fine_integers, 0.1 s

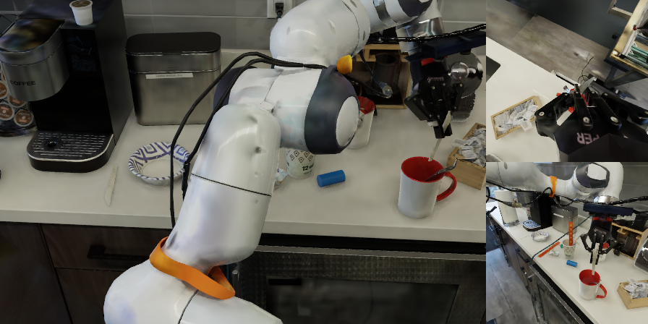R 535 -409 223, -48 -30 -82, -53 85 0, 14. Camera -465 -130 901, 78 10 -62, 11 -99 -2
53532,-40869,22266,7035,-24491,2185,1414

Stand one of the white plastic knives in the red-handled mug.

54141,-40479,18727,6979,-24504,2248,0
